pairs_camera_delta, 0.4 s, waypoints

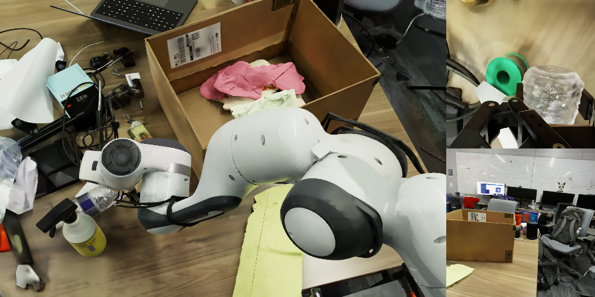R -259 93 1054, -22 22 95, 57 82 -6, 59. Camera 996, 0 -51 -86

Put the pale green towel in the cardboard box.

position x=+12 y=+15 z=-14 rotation rx=-4.9 ry=+7.5 rz=+7.3 grip=-40
